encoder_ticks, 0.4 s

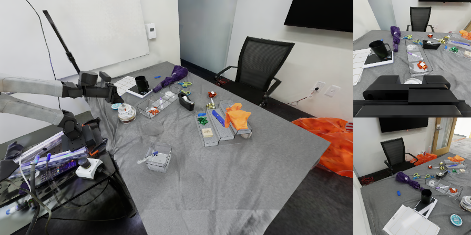R joints 6 54 21 2 0 0, 290 30 145, 86 9 -50, 10 -99 0, 14. Camera 192 -728 610, 39 62 -67, 81 -58 -6
2114,2659,2291,2074,2046,2049,14

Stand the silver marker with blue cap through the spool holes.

2116,2676,2293,2082,2045,2047,0
